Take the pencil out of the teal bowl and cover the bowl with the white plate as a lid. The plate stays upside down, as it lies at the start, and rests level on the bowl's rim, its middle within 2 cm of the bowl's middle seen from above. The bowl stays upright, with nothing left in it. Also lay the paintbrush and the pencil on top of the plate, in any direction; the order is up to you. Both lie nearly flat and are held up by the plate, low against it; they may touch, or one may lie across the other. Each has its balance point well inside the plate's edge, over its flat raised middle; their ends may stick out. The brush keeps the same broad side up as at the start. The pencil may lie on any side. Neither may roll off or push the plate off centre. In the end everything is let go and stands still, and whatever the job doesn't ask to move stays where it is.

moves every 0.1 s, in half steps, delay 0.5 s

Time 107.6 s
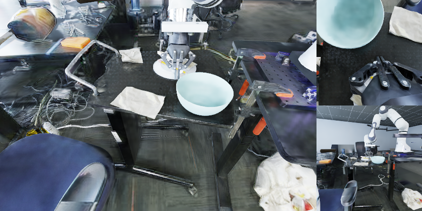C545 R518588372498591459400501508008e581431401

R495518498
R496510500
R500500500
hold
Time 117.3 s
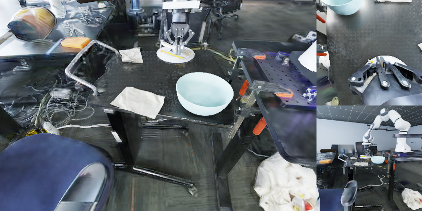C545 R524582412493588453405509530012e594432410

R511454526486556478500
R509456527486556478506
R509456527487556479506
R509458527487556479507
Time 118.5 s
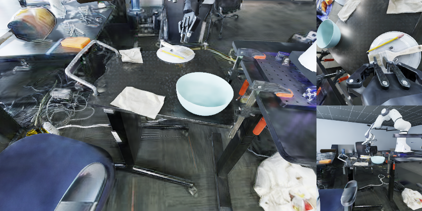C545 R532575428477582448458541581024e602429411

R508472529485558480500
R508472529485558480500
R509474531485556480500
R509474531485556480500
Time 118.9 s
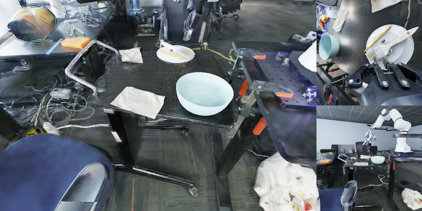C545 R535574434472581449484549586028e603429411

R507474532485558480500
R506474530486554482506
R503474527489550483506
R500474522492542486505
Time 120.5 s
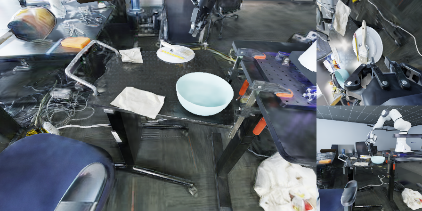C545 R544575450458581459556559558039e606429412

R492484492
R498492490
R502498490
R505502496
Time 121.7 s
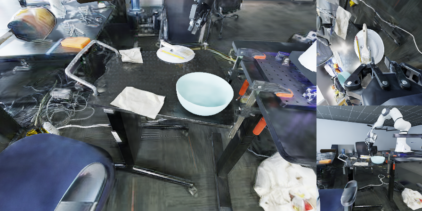C545 R543572450458582462561557555039e605426409

R497502503
R497502503
R497502503
R497502503
hold
hold
hold
R499504498
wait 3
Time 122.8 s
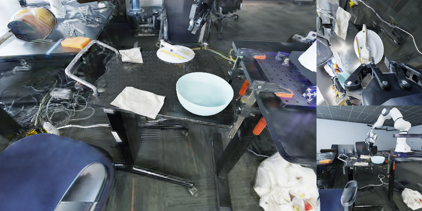C545 R543572451458582462561557555039e605426409

hold
hold
R503508501488500514500
R503518503476500525500
R506528508468502537500
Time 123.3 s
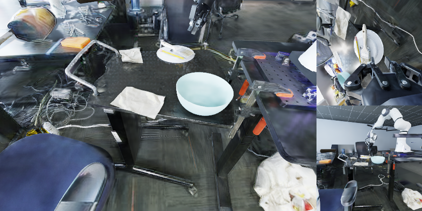C545 R543572450458582462561557555039e605427410

R506538515464504543500
R501542519461506547500
R494542518461506547500
R489542520461504547500
R484540519463504546500
R484542519462504544500
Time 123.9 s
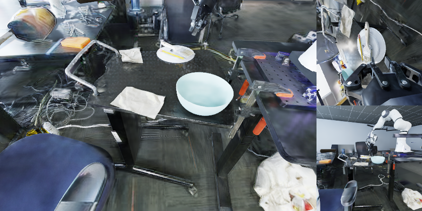C545 R544574449451573452554568549039e609432414

R486546519462504544500
R485552515462504544500
R484558513462502544500
R485550511472502531500
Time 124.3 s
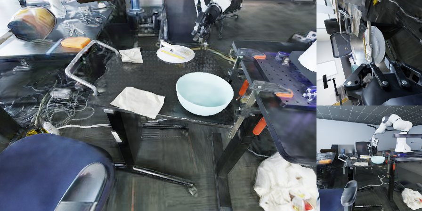C545 R546578450437550440537587533039e618449424

R481548506478502524500
R478538500482500518500
R478526500484500513500
R478518498489500505500
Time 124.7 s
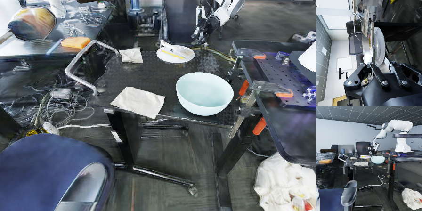C545 R546583450428522434517597515039e623472429

R481514495491498499500e473530492
R479508491494498496500e472510496
R478506489495498493500
R479506485497496493500
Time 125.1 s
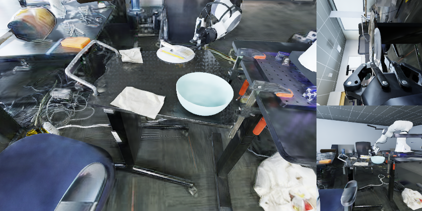C545 R544589450426503433501600504039e624492428

R482508483497496493500
R488508488497498493500
R494508490497498493500
R496510491496498491500
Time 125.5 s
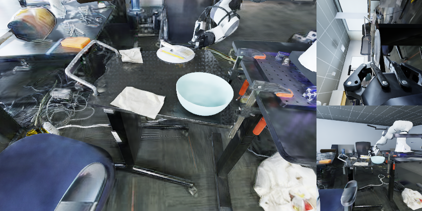C545 R541590449425498434497600501039e623498427

R497510493496498491500
R497510493496498491500
R496508491497498493500
R495506493497498493500
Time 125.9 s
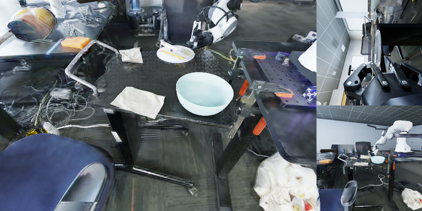C545 R539590448426498433496600501039e622498427

R496504495500498494500
hold
hold
R502498504
R502498504
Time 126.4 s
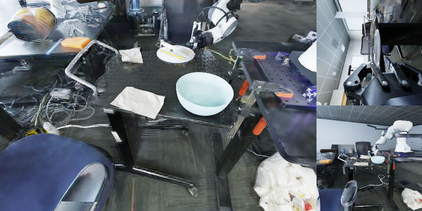C545 R539591448426498433497600500039e621499427

hold
hold
R500500496
R500500496
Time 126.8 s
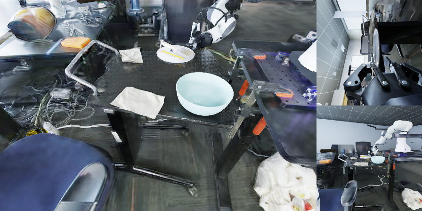C545 R539591447426499432499600500039e620498427

hold
hold
hold
hold
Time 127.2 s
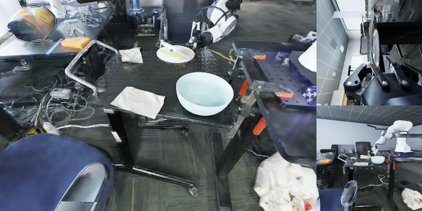C545 R539591448426500432500600500039e620498427

R501498502500502500462
R500498500500502500462
R500498500498502501465
R502498499499500503474
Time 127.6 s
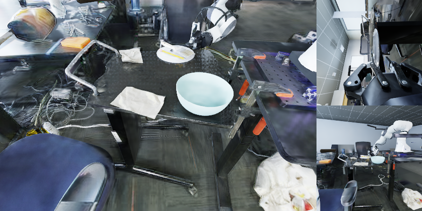C545 R539591447426500432500600500039e620497427

R503498501499500503483
R503500501501500502493
R500500500
hold
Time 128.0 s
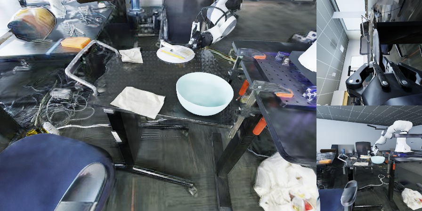C545 R539591447426501433501600500022e620497427

hold
hold
hold
hold
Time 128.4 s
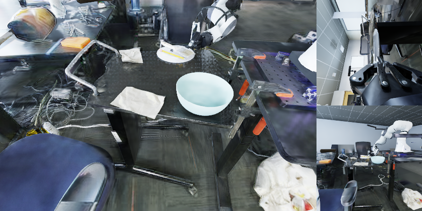C545 R539591447426500433501600500004e620496427

hold
R501474497
R500450496
R503418475498494501497
R501394456500488500497
R501380435499482498497
R502374417501476497497
R506390398501474497497
R509406386503472497497
R510438379502474495497
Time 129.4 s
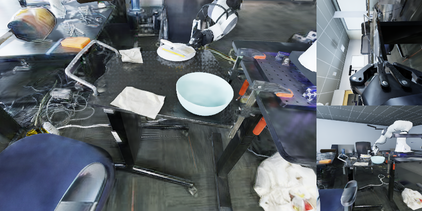C545 R539586446427499432499600500004e621492428

R510464379504476494497
R508482393504480494497
R505492396505482496497
R504494399505482496497
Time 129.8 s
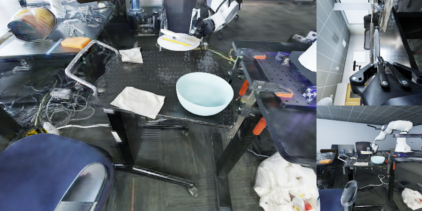C545 R538570437434497425498600498004e621476429

R504496405507482497497
R504496405507480497497
R503496403507480497497
R502494410507480497497
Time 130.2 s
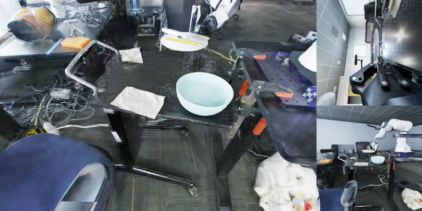C545 R540564421442497419498600497004e619465429

R502496406507480497497
R502496406507480497497
R504496410507480497497
R504496410507480497497
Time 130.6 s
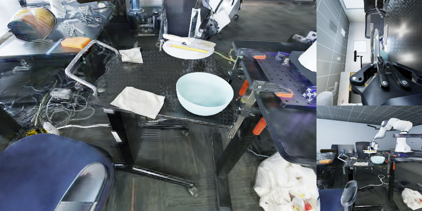C545 R540564407448496415498600497004e617461428

R505496407508478499497
R503498414508480499497
R503498414508480499497
R504498420508480499497
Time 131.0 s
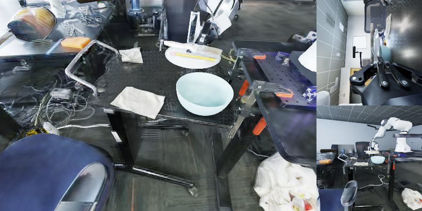C545 R541564393455496411499600496004e614459427

R505498429508482499497
R504498442508484499497
R501504456508486499497
R502508469508488499497
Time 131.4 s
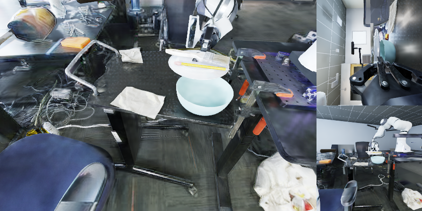C545 R541564379462496407499600496004e610457426

R501512476508490499497
R500512485506492500497
R499514492507494501497
R497518497505494502497
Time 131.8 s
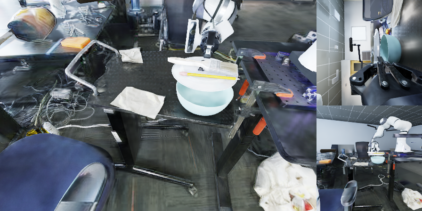C545 R542565368469496405500600496004e607456425

R496522500504494500497
R496526502504494500497
R494528502504496500497
R493524503
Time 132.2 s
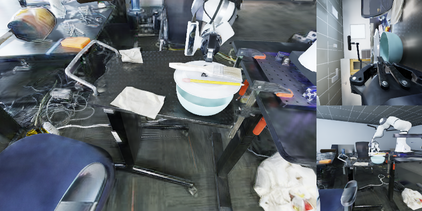C545 R542566364471498404501600497004e605456425

R493522505
R493518505
R492516508
R492516508
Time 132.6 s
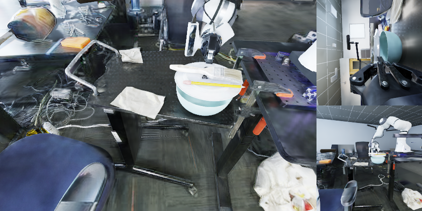C545 R542567363472499404500600498004e605456425

R492516508
R493514505
R494512502
R498506501
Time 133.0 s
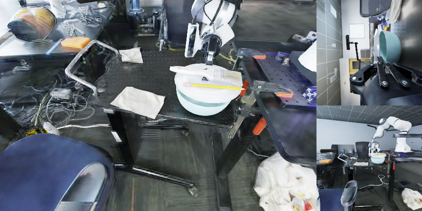C545 R543568363472499404501600499004e605457425

hold
hold
R503496501
R501496502
